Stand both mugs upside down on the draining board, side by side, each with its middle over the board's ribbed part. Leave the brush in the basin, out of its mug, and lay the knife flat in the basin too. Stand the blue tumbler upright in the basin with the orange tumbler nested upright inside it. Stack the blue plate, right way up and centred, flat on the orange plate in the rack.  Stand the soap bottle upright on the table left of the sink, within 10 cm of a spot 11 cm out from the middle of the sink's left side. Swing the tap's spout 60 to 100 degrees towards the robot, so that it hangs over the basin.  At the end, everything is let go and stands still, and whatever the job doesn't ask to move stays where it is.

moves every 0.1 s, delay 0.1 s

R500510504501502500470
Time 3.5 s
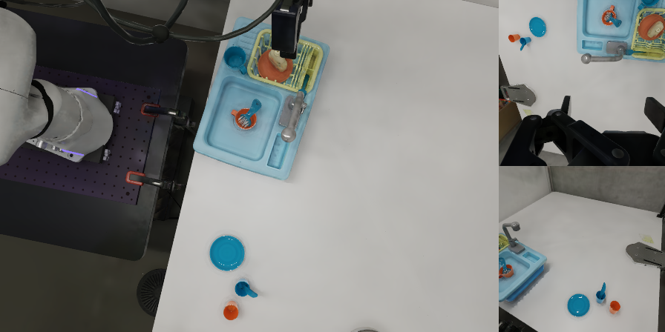C586 R514624304509595471529526592088e391560298

R501521507502504499470
R502541515504508499474
R503557522506511498484
R503570527508514498493
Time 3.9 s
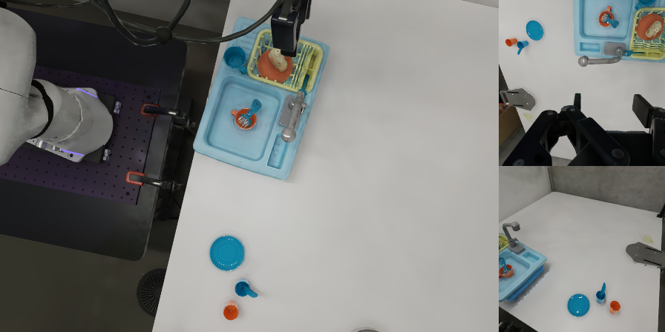C586 R515630306507596472533524591062e392560298

R503577529509516497500
R503580529509517497500
R502580529509518498500
R502579530509518498500
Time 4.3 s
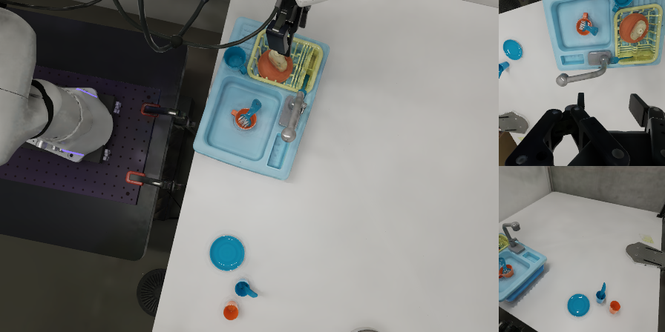C586 R516652314506597478547517587059e399560298

R503579530509518498500
R503579530509518499500
R504579530509518499500
R505579529508518499500
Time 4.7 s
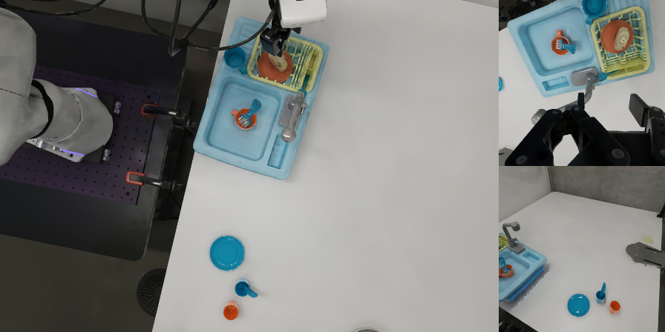C586 R516676323503599486562509578059e411561296

R506579528507517500500
R506580528507517500500
R506581528507517500500
R506576525506516500500
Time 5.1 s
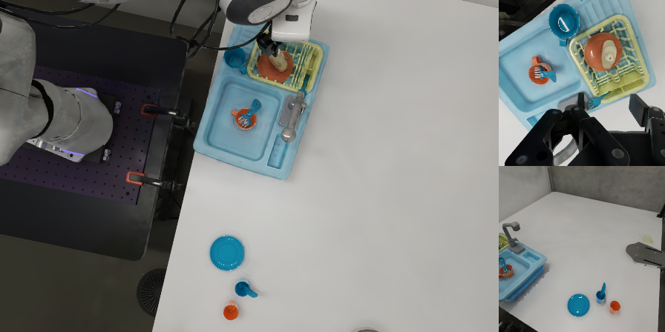C586 R516700331501600494574503567059e427566294

R507571522505514501500
R509554515504511501500
R511541510503508500500
R511523505501505499500
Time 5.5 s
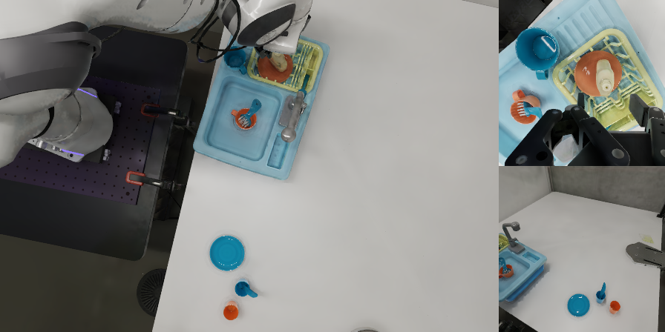C586 R515720337498600500582502557059e443575293

R510510502500503498500
R509501501
R508498501
R507498500
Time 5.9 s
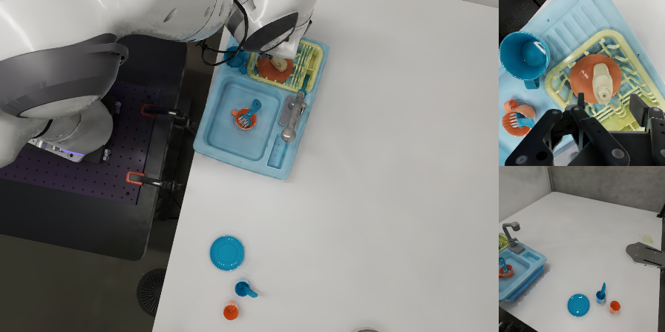C586 R517725338498600501584501554059e447578293

R506498499
R504499499
R502499499
hold
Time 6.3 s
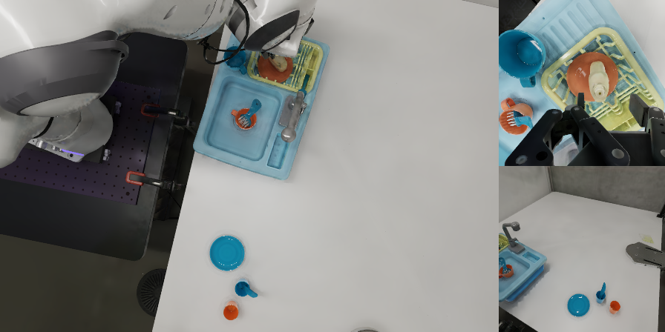C586 R518724338499600500584500554059e447578294

hold
hold
R499508499
R498517498500501500500
R497526499
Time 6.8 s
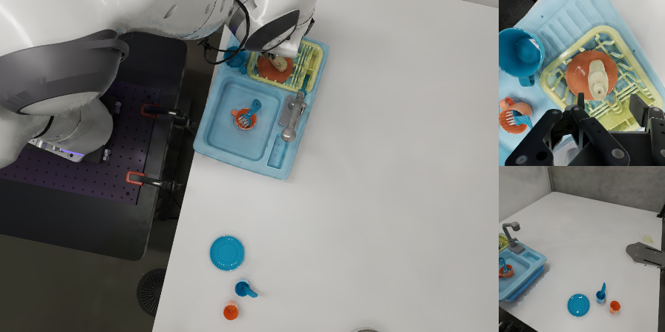C586 R518725338500600500584500554059e447579294

R496533500
R496535501
R497533502
R499529502
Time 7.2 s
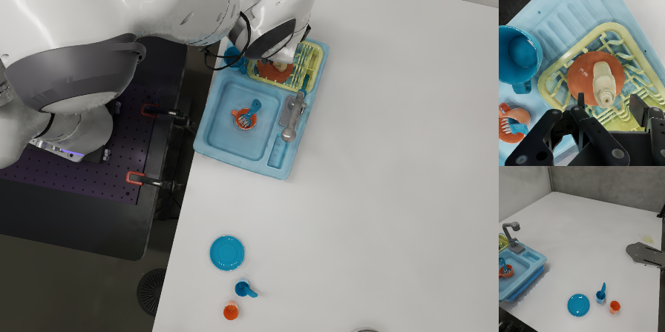C586 R517732337500600500585500553059e451582295

R501526503
R502518503
R502511503
R502506502
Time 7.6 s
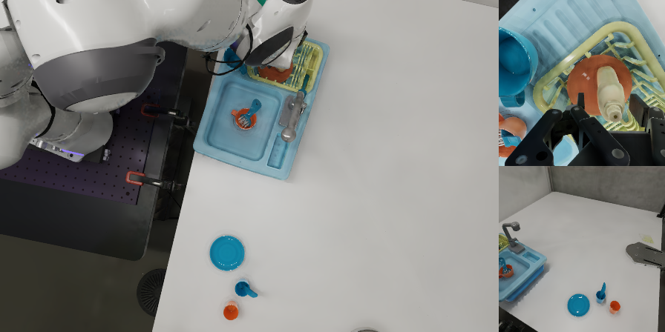C586 R517739337500600500585500553059e455586296

R502503502
R501503501500501500460
R501503501500501500460
R500503501500501500460
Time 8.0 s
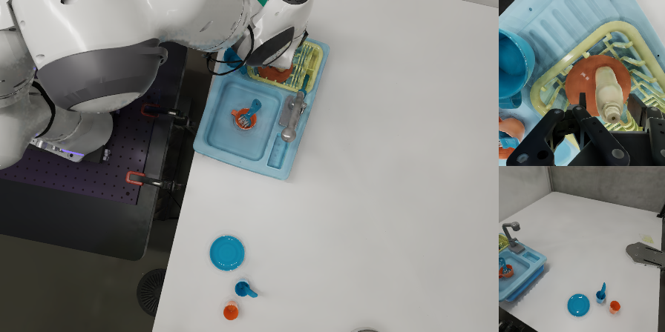C586 R517739337500600500585500553050e455586297

R500503501500500500460
R498495500500500500465
R495487498500500500474
R492472497500500501478
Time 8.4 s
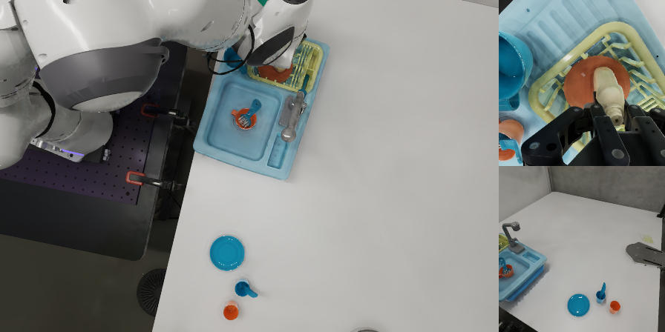C586 R517740338500600500585500552023e455586297

R491457497500500501478
R490444497500500501478
R488436496
R493440511
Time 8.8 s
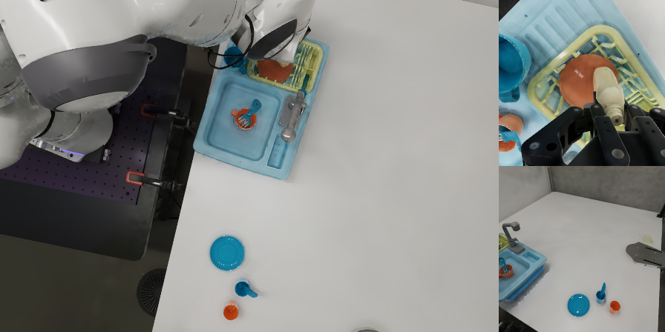C586 R520731339502600501586498552023e452583296

R499448527499499503490
R503469547499499503490
R509488563499499504490
R512507572500500504490
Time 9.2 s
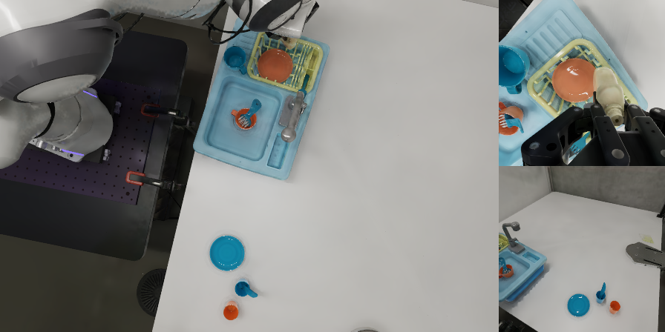C586 R522718348504600500585497552023e446578298

R515520577500500505490
R518535573500501504490
R521544567499501504490
R519557550498501503490
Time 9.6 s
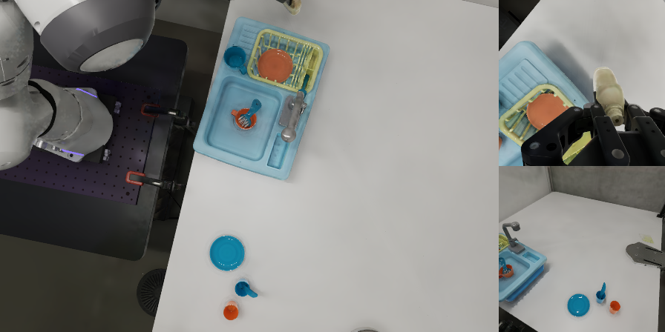C586 R525722372502600502585497553023e453586307

R517567535498501503490
R513567518498500502490
R510562507
R509546503
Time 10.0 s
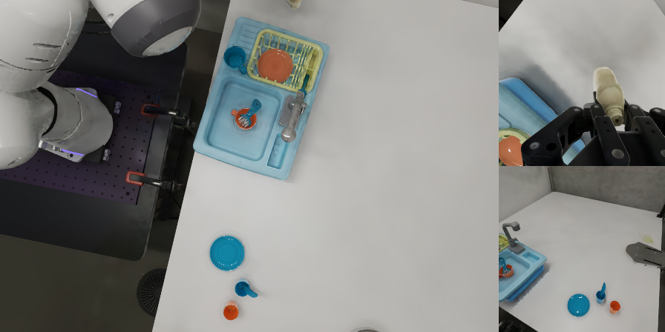C586 R528740382500600500585500553023e461602316

R508531502
R507518503
R506511504
R505505504
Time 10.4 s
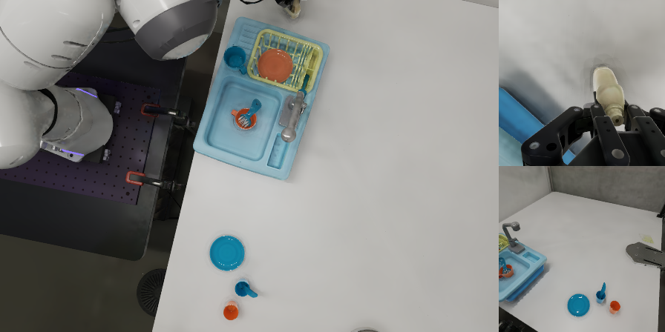C586 R529752382500600500585500553023e465611319

R503502503
R501503501
R501502501
R501502500
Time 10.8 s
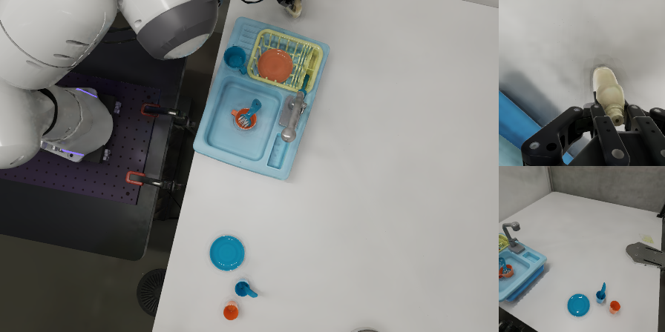C586 R530752383501600500585500553023e465612319

R501502500
R500502500
R500502500
R500502500
R500502500
R500502500
R499502500
R499502500
R499500500500501501536
R499499500500501501536
R499499500500501501535
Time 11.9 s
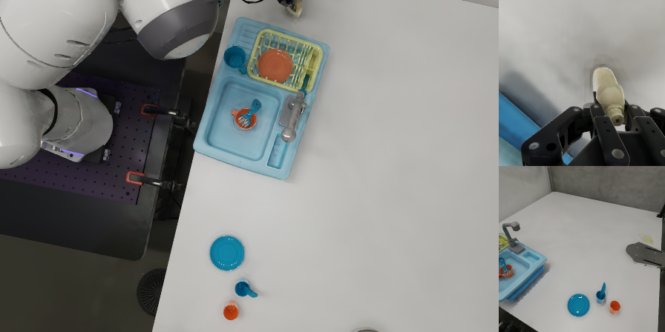C586 R530753383501600500585500553028e465612320

R500497500500500501526
R498485500500500500517
R495475498500500500508
R493459497
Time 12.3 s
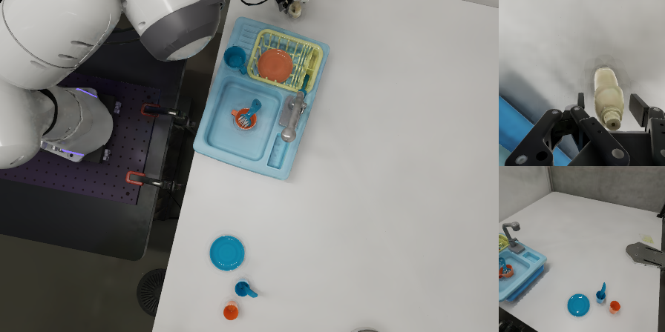C586 R530755383500600500585500552059e466613320

R491444496
R487429494500502501500
R484419492499503502500
R475415477499505503500
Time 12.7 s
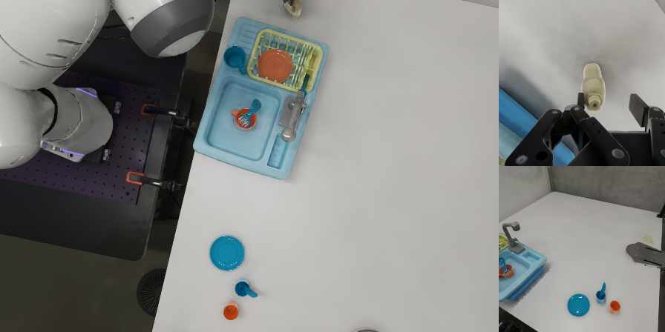C586 R533744385503600501586497551059e463607318

R467416463499507503500
R454430442498509503500
R442444426498510503500
R431464415498511503500
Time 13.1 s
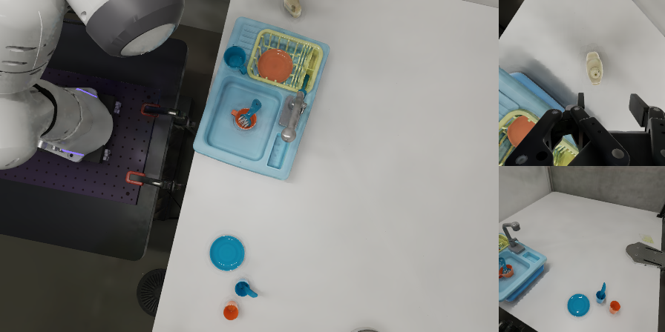C586 R530724378502600502589497545059e456592312

R426478412498511502500
R424487412499511501500
R424491413499511500500
R427491414500511500500
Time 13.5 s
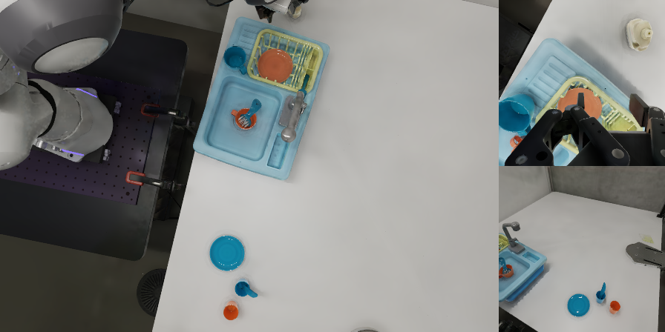C586 R515720355499600500594501534059e444577303

R430490414500510499500
R436489413499509498500
R441489411499509498500
R448490409499509498500
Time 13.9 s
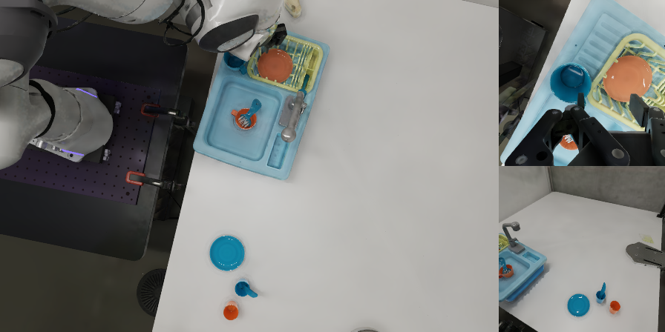C586 R499721332498600501598502522059e433569296

R454491406498509498500
R461492404498509498500
R466493405498509498500
R472494406499508498500
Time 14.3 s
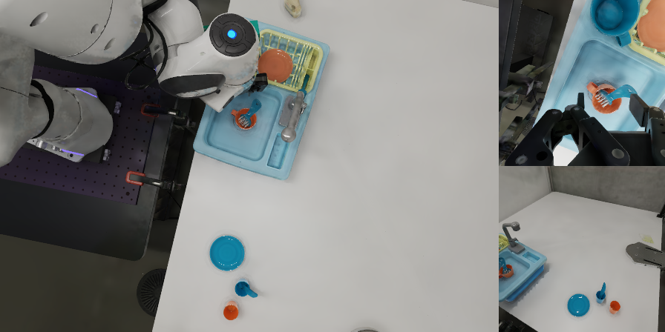C586 R489721306498600501600502510059e423564291

R476495408499508498500
R481496409499508499500
R485497411499508499500
R490499413499508499528
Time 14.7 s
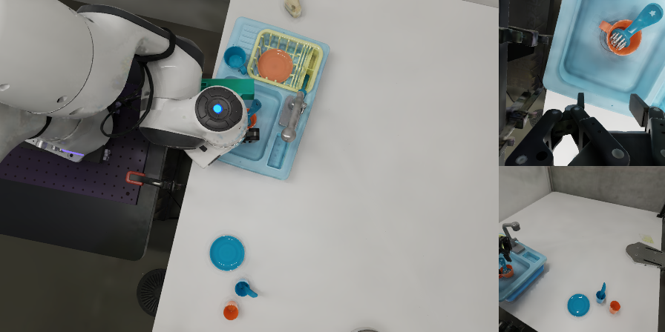C586 R485721277499600501600501498059e420563285

R495501414500507499528
R500507414500507500524
R502514415500507501515
R502526418501508501506
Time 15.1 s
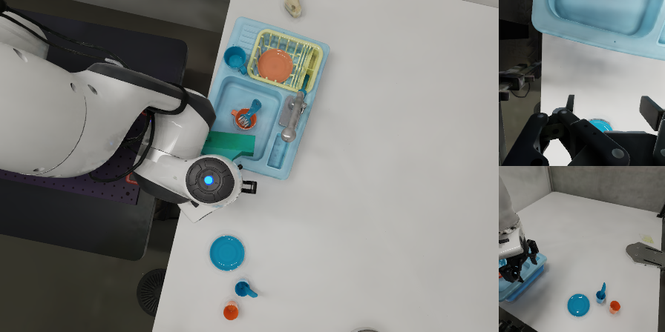C586 R485721246502600499599498485087e422565276

R503535421501508502500
R503552431502508502500
R505564440502508501500
R504575460502507500500
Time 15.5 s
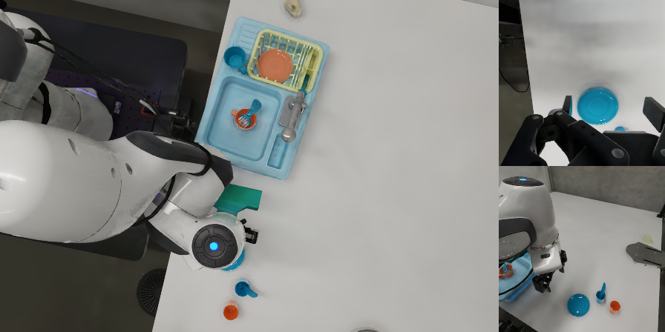C586 R485729225500600499597500476086e431572265

R504580476501505500500
R503568491501503500500
R504553499
R504529501
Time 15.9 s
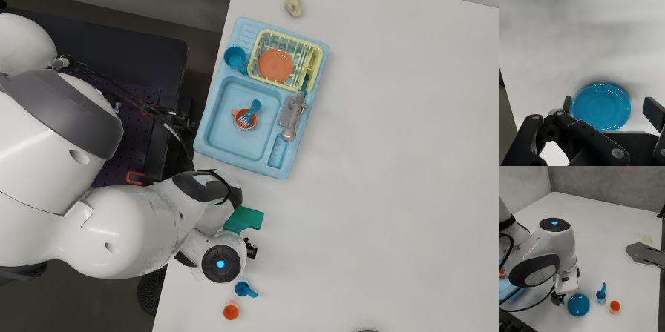C586 R485751217499600499595500470086e444587253

R505510502
R505498503
R504493504
R502493505
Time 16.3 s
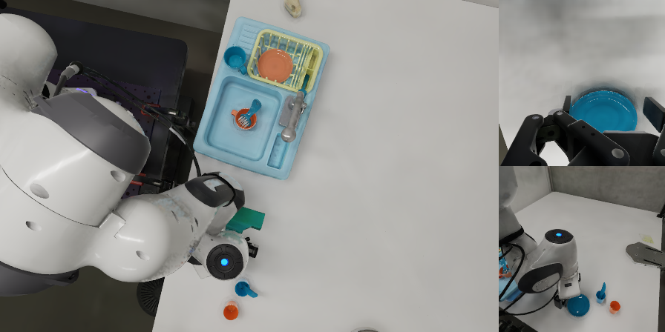C586 R486757216499600499595501469086e448593250

R500494506
R500494506
R499494505
R497494504
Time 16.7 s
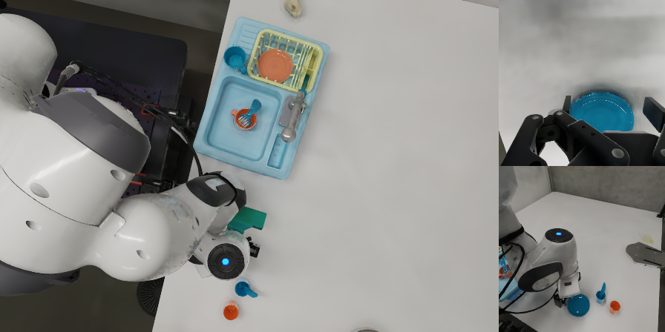C586 R487757216500600499595500469086e448593250

R496495503
R495496502
R496498502
R497499501
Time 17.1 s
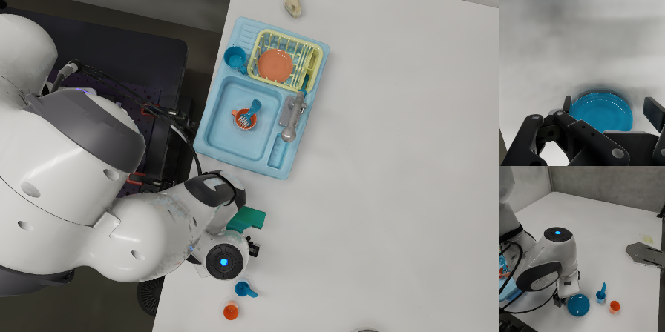C586 R487756217500600499595500470086e447592250

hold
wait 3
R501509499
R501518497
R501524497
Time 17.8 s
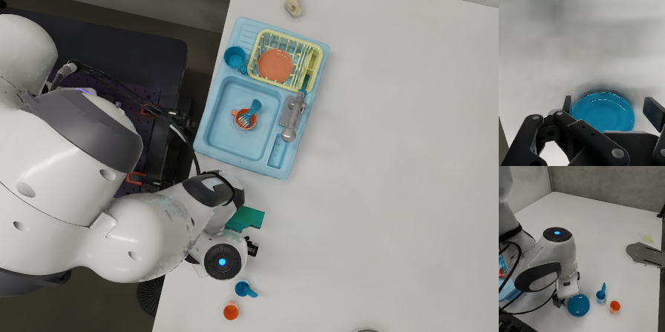C586 R486756217500600500595500470086e447592250

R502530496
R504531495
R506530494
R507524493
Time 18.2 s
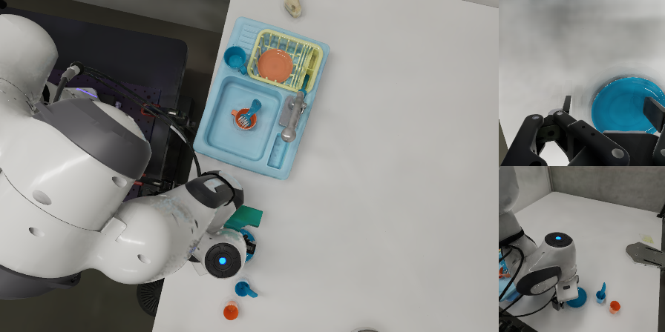C586 R484760218498600501595502470086e448595249

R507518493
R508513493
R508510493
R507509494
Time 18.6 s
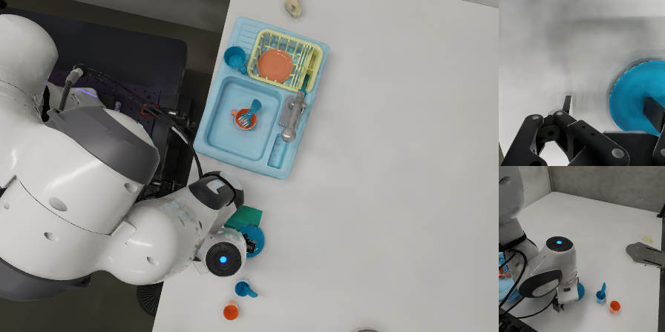C586 R484763218498600501595502470086e450597247

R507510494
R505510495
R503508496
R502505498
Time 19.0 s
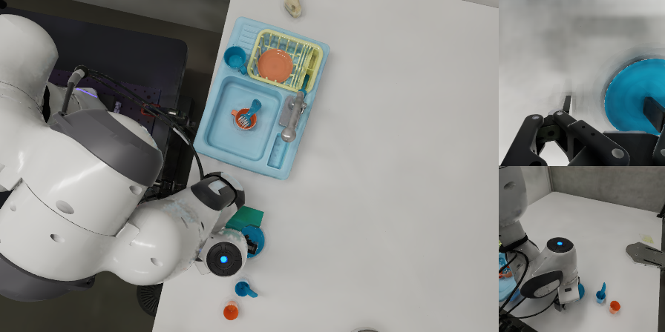C586 R486765217500600500595500470086e450599247

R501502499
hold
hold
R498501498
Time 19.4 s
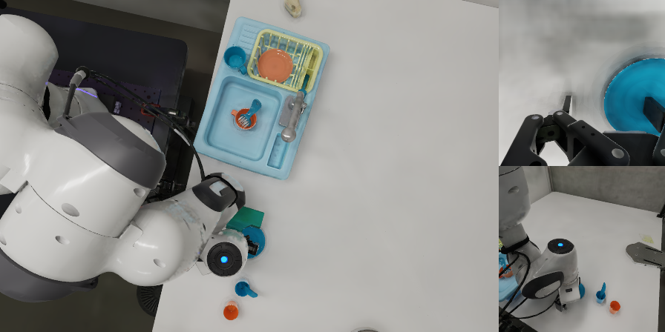C586 R486765216500600500595500470086e451600246

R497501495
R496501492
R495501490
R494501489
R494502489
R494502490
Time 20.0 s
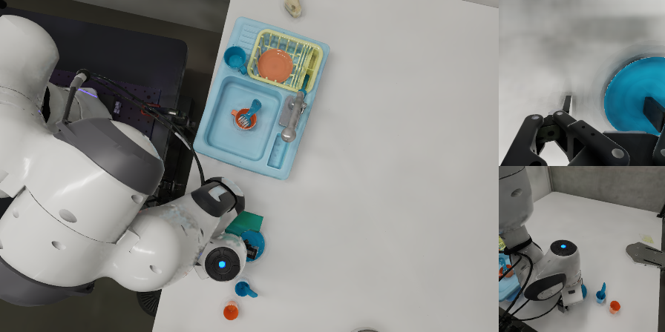C586 R486765213501600499595499470086e450600245

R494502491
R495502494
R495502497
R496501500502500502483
